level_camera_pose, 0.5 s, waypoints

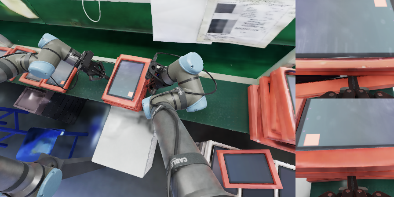R -73 608 321, -59 79 18, 29 0 96, 0. L -314 610 394, 59 79 -17, -29 1 -96, 0. Camera 739, -11 92 38, 99 12 0
R482652330441579518529500596000 L421652348559579483471501404000

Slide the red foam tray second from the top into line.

R484654336441578518530500596000 L423654354559579483472500404000
